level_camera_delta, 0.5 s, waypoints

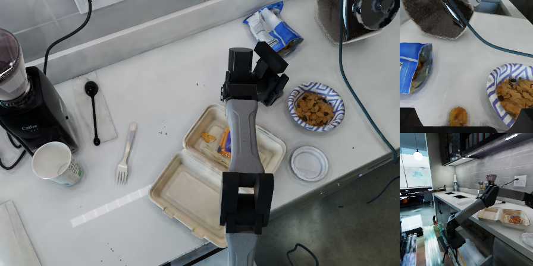R 214 760 482, 79 41 45, 52 -9 -85, 46. Camera 776, 0 91 41, 100 0 0

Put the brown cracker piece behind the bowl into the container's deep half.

R485478497510502506501
